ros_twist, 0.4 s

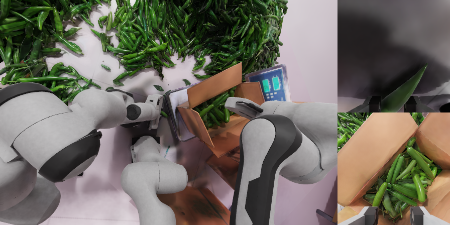R 267 -506 422, 0 0 -100, -36 -93 0, 35. L 221 -302 17, -7 -61 -79, 99 -16 3, 25. Camera 307 -121 826, -11 -28 -96, 4 -96 27

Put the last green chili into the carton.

right_twist: {linear: {x: 0.000, y: 0.000, z: 0.000}, angular: {x: 0.00, y: 0.00, z: 0.00}}
right_gripper: {position: 0.036}
left_twist: {linear: {x: -0.001, y: 0.000, z: -0.002}, angular: {x: 0.00, y: 0.00, z: 0.00}}
left_gripper: {position: 0.024}
